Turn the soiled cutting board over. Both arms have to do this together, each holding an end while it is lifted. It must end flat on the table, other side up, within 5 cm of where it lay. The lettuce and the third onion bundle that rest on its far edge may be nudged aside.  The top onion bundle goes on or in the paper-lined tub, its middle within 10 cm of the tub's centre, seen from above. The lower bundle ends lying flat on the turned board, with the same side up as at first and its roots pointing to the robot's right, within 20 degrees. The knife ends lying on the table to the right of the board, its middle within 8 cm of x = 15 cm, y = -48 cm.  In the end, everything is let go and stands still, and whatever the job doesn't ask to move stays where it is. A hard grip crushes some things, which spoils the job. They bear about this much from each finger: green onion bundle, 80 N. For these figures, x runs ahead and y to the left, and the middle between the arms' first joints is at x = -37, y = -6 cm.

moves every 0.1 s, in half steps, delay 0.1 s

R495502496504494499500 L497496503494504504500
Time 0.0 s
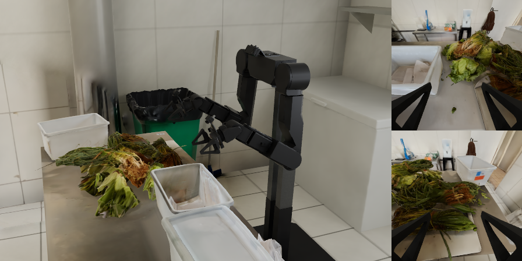C520 R462669751412539473470497595099e562690797 L500668641413539470468500595099e608691664

R491506495511488500500 L494492506488508509500
R481504493520480498500 L494494506480514510500
R473508493526474498500 L495498509473518510500
R471508492528472499500 L492504512471518509500
R474514491529472497500 L489504513471518509500
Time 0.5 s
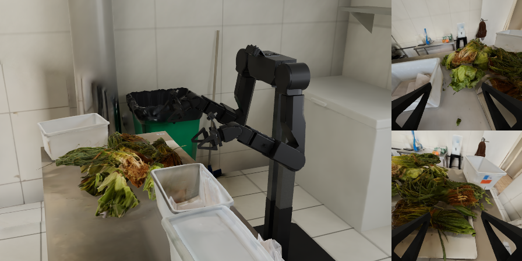C520 R459669747417543464455487588099e555688803 L498663642406523474477513596099e611690660

R472512490528470499500 L488506515471520509500
R471512492529472497500 L489504513471520511500
R470514496530474498495 L490506511471520509500
R472512490529472497495 L489506513471520509500
R471514492529472497500 L488504511471518511500
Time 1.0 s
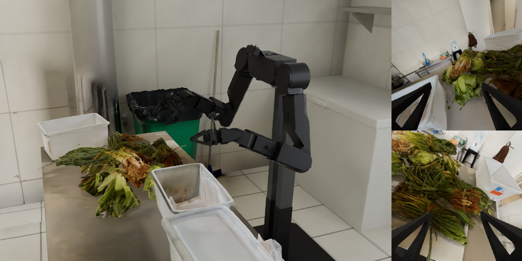C520 R454671742429554454433469568096e540679812 L495659646401505488491538592099e614686649

R468512495529474497500 L486500510473518512500
R470516496527474497500 L485498512473520512500
R470514496527474497500 L482490509470520513500
R471516498529474495500 L480486508469518515500
R468514500529474497500 L480488508471518515500
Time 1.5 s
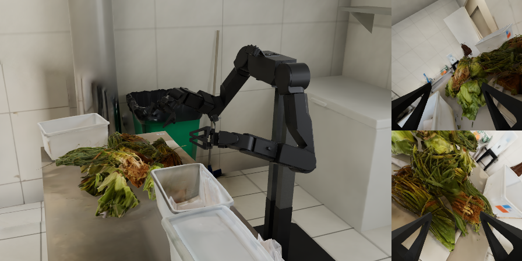C520 R449672737443565450418458539094e524669816 L493657650401491506500560580099e615681639

R468514500529474497495 L482490511472520514500
R468518500527474497495 L480490508470518513500
R468516500527474497500 L481486506469518515500
R467516503529476495500 L480488508471520515500
R468514501527476495500 L481488506469518515500
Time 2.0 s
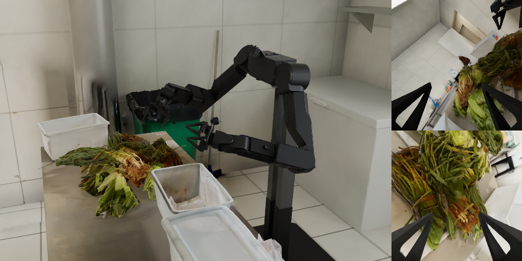C520 R444674733457578454411454505089e509657813 L490654654406482529503580560099e610676630

R468512500527476497500 L482488504469518515500
R469516498527476497500 L483486507471518515500
R471516492527476495500 L481486506471518515500
R479514486519480494495 L480486508471518515500
R486510485514486496495 L479488505469518515500
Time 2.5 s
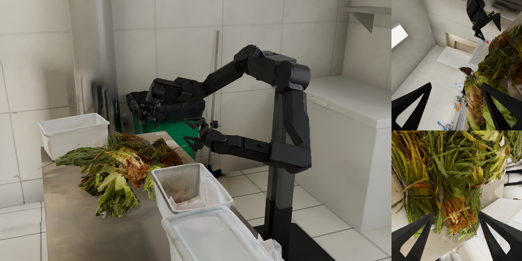C520 R437676731469588463413458473088e497644807 L487651657416479550499593537099e603670623

R494512498510494497500 L482486504469518515500
R496510499e489480500 L482486504469518515500
R501506498e494480506 L482486504471518515500
R499506508 L481486506471518515500
R495504515 L480488504471516515500
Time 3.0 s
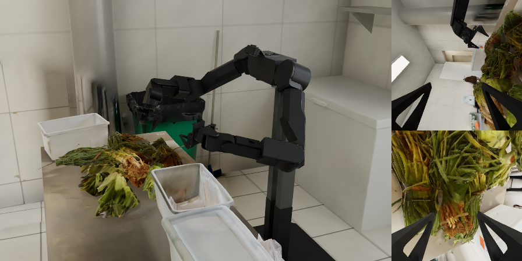C520 R437677728472590465415460466084e493639803 L483647661431485571488599509099e594664617

R494502517 L482486504471518515500
R495502515 L485492499482510509500
R497502509 L486492497485508507500
R499502504e497484509 L490496503480512510500
Re495484507 L485488501480510510500
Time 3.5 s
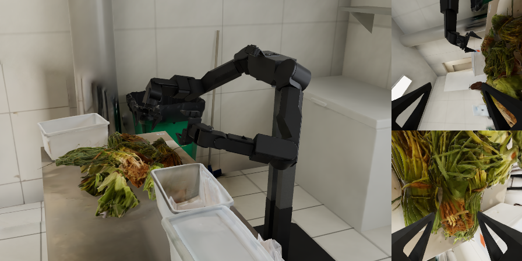C520 R436678729472590466414461467084e493638804 L481646663442493581478597492099e586659614

R501500504 L485484501482510511500
L488488504480512510500
L486490504480512510500
L489490502489508507500
L492494499
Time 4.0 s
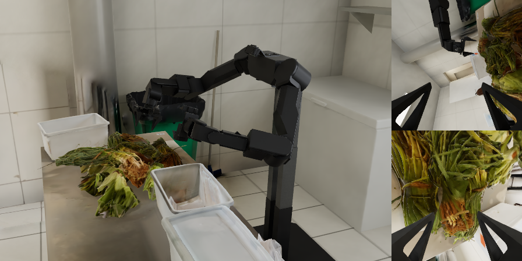C520 R436677730472590467414461467084e492637805 L480643664449502586470593480099e581654613

hold
hold
L497498503
L497498503
L497496501
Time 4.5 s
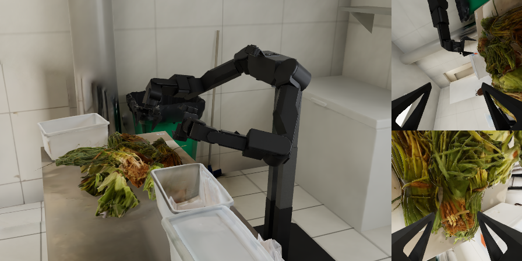C520 R436678730472590467414461467084e492637805 L479644664450502586470593480099e580654612

L497496501
hold
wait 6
R497514497
R496526494
R493550489
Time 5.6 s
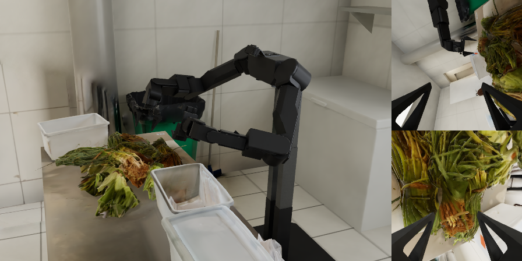C520 R435678730471590466415460467084e492637804 L479643664450502586469593480099e580654612

R496570482
R498574474
R506570464500496494500
R505556468
R505536480
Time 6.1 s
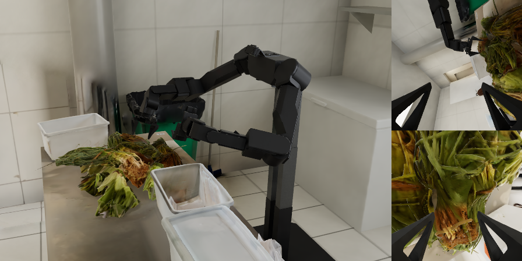C520 R431689728470589466415459467084e492638801 L479643664450502586469593480099e580654612

R504528482
R502528477
R505530474
R507528475
R506524477
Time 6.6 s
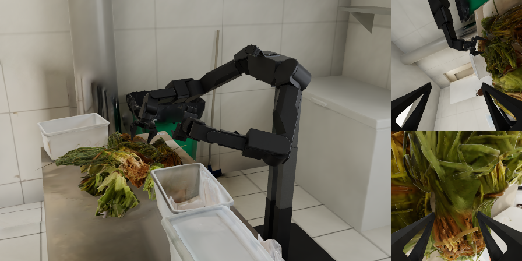C520 R430695727471590466414460467084e491638798 L479643664450502586469593480099e580654612

R505524479
R506522477
R506518477
R507514479
R509510480
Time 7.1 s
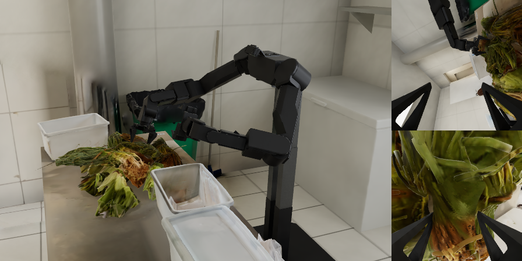C520 R429699726471590466414460468084e491639796 L479643664450502586469593480099e580654612

R508508482
R509508480
R508508482
R508508482
R508504484
R506504487
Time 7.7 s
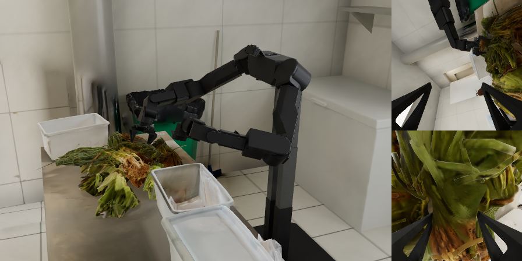C520 R429700725471590467414461467084e491639795 L479643664450502586469593480099e580654612

R506502489
R505502493
R502500494
hold
hold
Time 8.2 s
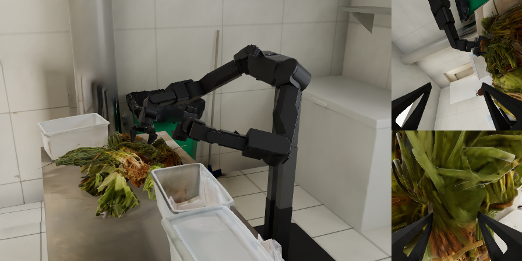C520 R430700723472590466414461467084e491639794 L479643664450502586469593480099e580654612

hold
hold
hold
R499500502502502501460
R499500502502502501460
R502500501498500499460
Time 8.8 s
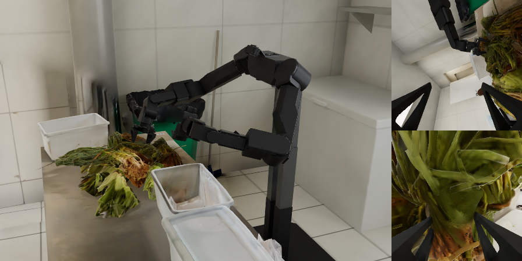C520 R429699723471590466415460467064e490639794 L479643664450502586469593480099e580654612

R501500503498500499460
R501500503500500500460
R500502506500502500460
R496484505
R495468502
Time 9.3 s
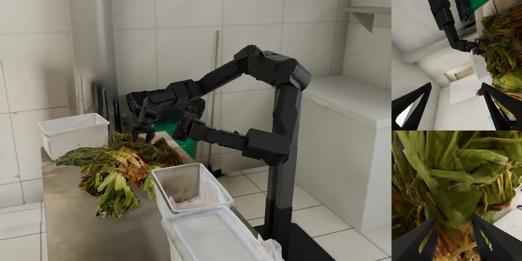C520 R430699723472590467414461467057e490638794 L479643664450502586469593480099e580654612

R488434498
R479406495
R466378488495500509490
R457362483492500510490
R476364485490496509490
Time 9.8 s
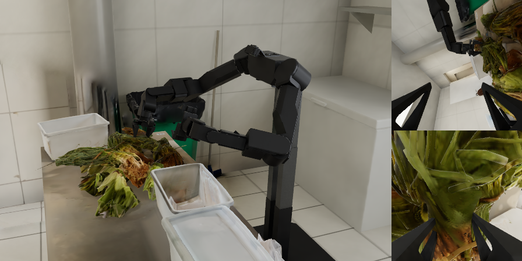C520 R430686724475592470413465465057e489635794 L479643664450502586469593480099e580654612

R491370490493496508490
R519388494493490508490
R532396499493488508490
R542406508495486509490e499462551
R539416516497486509490e498450554
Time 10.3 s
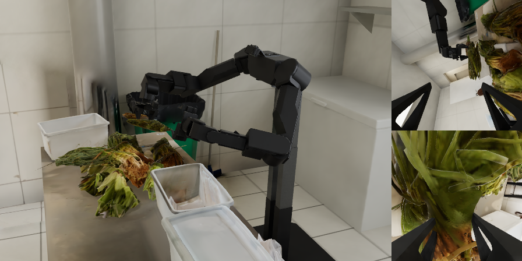C520 R437667720479591464416465459057e488630796 L479643664450502586469593480099e580654612

R541420523502486511490
R545418511499486510490
R526440505499490510490
R502462507499498508490
R490478509
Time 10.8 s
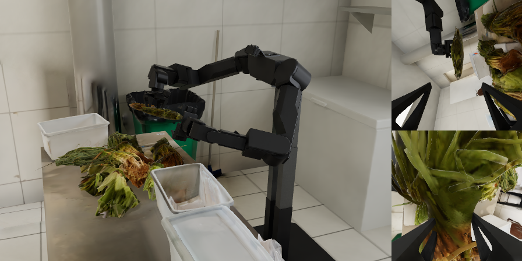C520 R448655722481591462422463450057e488623804 L479643664450502586469593480099e580654612

R488478511
R488474511498502506490
R488474511498502506490
R489478507
R496486501
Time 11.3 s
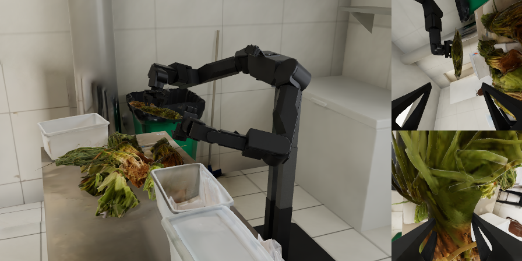C520 R447654723479591463422462450057e487622805 L479643664450502586469593480099e580654612

R498494499
R498494499
R498496499
hold
hold
